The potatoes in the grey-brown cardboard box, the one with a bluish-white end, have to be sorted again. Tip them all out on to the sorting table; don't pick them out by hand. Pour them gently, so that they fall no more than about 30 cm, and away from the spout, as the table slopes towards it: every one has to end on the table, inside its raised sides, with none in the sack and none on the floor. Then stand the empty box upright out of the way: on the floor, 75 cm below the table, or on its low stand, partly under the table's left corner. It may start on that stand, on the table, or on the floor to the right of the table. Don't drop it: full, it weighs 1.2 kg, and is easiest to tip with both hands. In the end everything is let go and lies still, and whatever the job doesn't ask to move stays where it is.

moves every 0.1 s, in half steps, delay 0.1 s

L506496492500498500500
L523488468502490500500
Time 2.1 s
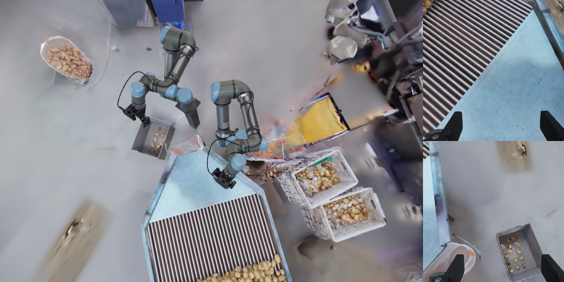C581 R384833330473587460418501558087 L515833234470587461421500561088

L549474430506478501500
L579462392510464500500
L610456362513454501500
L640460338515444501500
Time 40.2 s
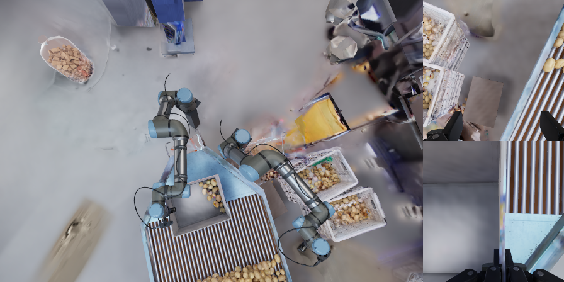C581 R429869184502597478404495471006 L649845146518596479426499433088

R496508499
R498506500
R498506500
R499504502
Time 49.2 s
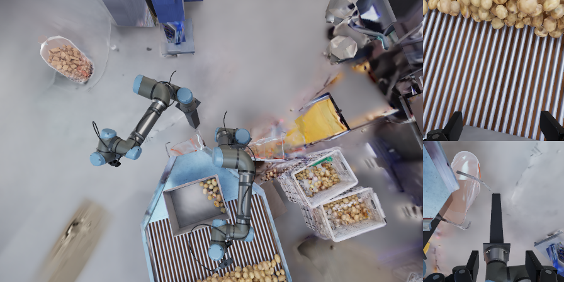C581 R377837296525591534418501558057 L517853134515595474412500452088

L271510583496514499500
L295512595496512499500
L288510618494512499500
L311510610496512499500
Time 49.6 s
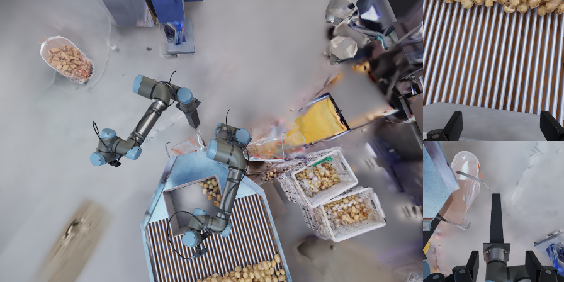C581 R377837296525591534418501558057 L471855153513594470408500460088

L338510612496512501500
L344506620496512499500
L306508660494514501500
L351506639494510501500
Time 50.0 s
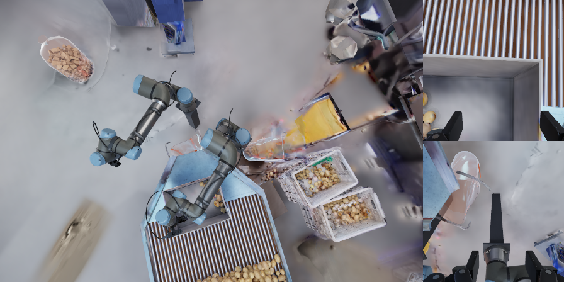C581 R377837296525591534418501558057 L440856176511593466405499468088

L393508609496508501500
L437502569496506501500
L474500529
L494502508
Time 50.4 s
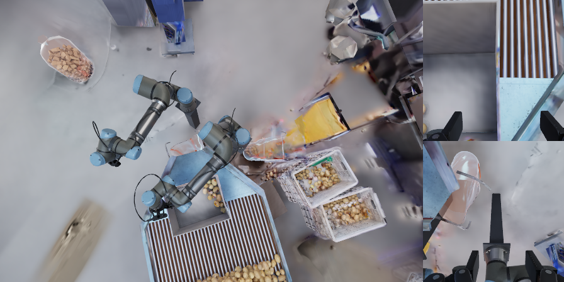C581 R377837296525591534418501558057 L426858191508593464404498472088

hold
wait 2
L502526489
L508586465500498498500
L520640446
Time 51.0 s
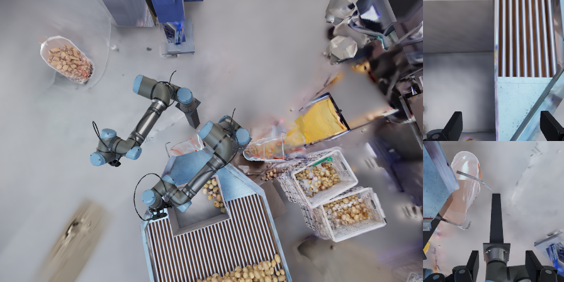C581 R377837296525591534418501558057 L426862189508593463404497472088

L523636449
L516576473
L506524492
L502506500
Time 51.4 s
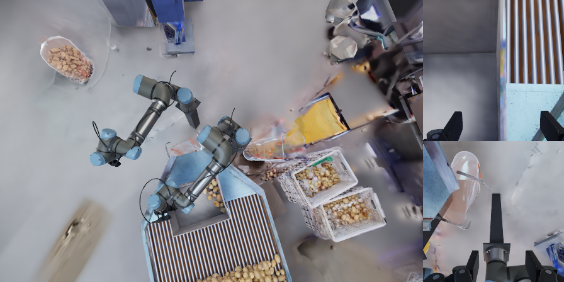C581 R377837296525591534418501558057 L429878183509592463404498471088

L502504500
hold
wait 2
L500502500502500500460
L500502500502500500460
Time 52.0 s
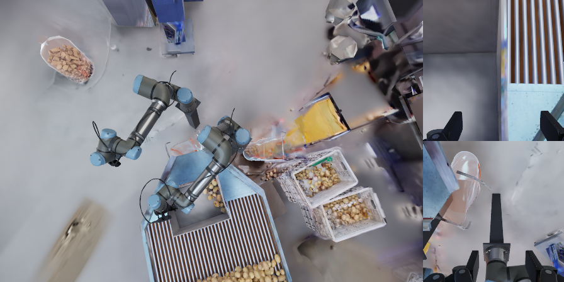C581 R377837296525591534418501558057 L429879183509593463404498471086

L500500500500500500460
L500498500500500500460
L500498500500500500460
L500496500500500500460
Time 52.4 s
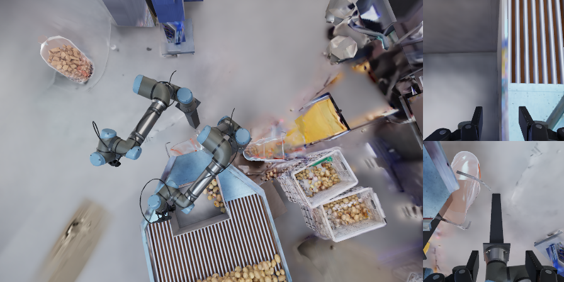C581 R377837296525591534418501558057 L429879183510593464404499471029

L500498500500500500472
L500498500500500500488
L500500502500500500494
L500500500500500500494
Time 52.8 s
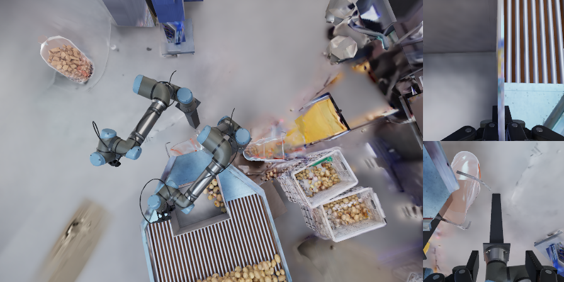C581 R377837296525591534418501558057 L429879183510593464404499471007

L500500500500500500494
hold
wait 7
L498454499498500511494
L498408499495500522494
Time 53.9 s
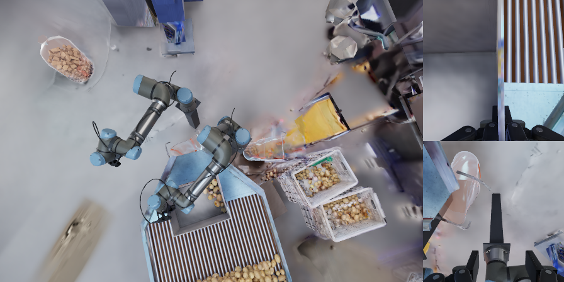C581 R377837296525591534418501558057 L429878183509593464404498471007

L498368499493500531494
L498364499493500531494
L500366500493502532493
L498364499493504532492
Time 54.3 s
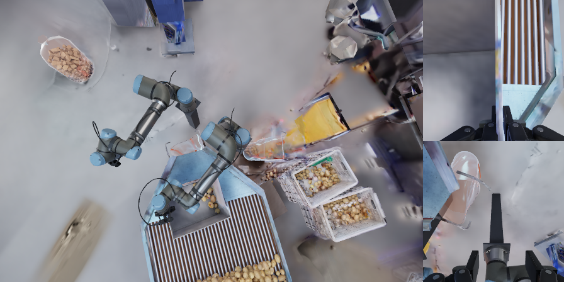C581 R377837296525591534418501558057 L428855183491592461407479471009

L500364500491506537491
L498366499491508537490
L500370500488506542489
L498378499488506542489
